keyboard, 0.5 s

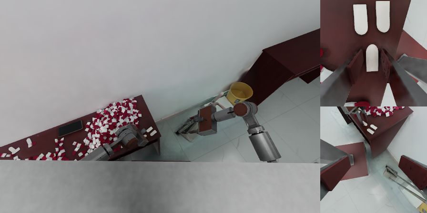R 185 775 324, -56 82 10, 18 1 98, 84. L -123 955 314, 26 94 23, 65 0 -76, 30. Base. Camera 974, 0 86 51, 100 1 0

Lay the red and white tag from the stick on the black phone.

L> d2 r11 z13
